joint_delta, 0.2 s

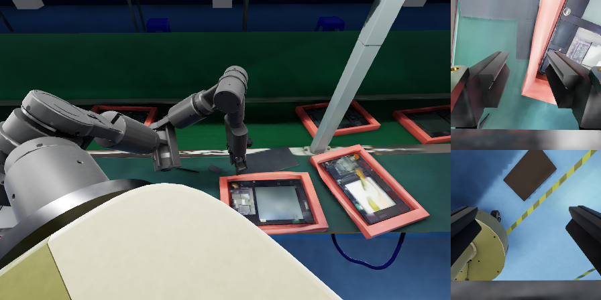R joints -49 60 87 -105 42 140 15, 462 -417 129, 2 1 -100, 3 -100 -1, 78. L joints -123 -74 130 -118 -40 126 -33, 456 348 80, 5 -1 -100, -42 -91 -1, 36. Torso joints 62. Base. Head 46 47. Camera 99 43 675, 48 48 -74, 71 -71 0

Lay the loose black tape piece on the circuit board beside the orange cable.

L530452410500598545506502
